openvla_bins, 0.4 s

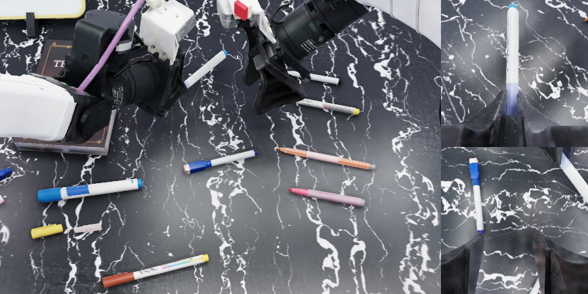R 46 -81 774, -74 51 44, -22 -80 55, 49. L -63 -95 824, 58 -31 76, 76 54 -36, 10. Camera 701, 1 -54 -84

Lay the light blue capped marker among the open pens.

115 130 125 128 128 128 143 126 148 113 127 158 173 0
